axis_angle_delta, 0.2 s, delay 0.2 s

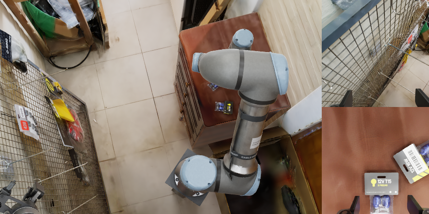R 129 -755 48, 0 0 -100, 73 68 0, 70. L 374 143 613, 48 -2 -88, -2 -100 1, 87. Camera 42 -67 1764, 14 -20 -97, -83 -56 0

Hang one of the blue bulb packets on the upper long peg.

right position: -0.2 0.0 -3.2
